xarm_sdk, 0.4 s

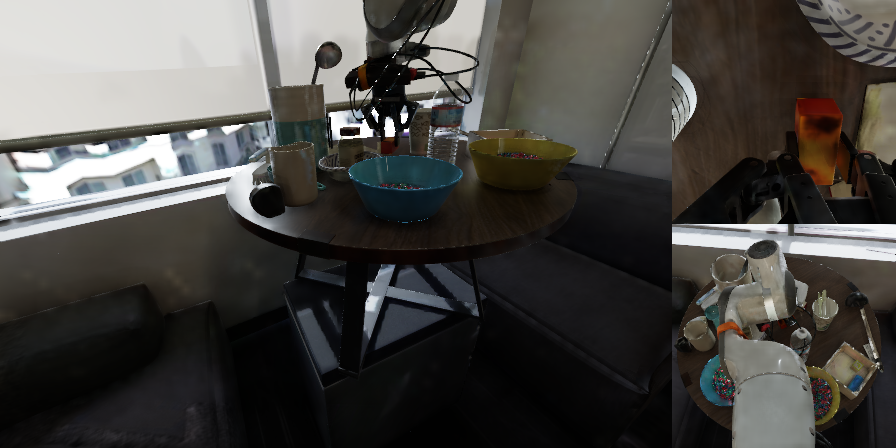R 703 -10 56, 5 -15 -99, 89 46 -2, 29. Camera 203 501 202, 73 -49 -47, -58 -82 -6
arm.set_servo_cartesian([703.4, -10.1, 55.8, -178.7, 9.2, 117.3])
arm.set_gripper_position(286)

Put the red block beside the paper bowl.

arm.set_servo_cartesian([706.7, -8.4, 36.9, -179.5, 7.7, 117.0])
arm.set_gripper_position(2)
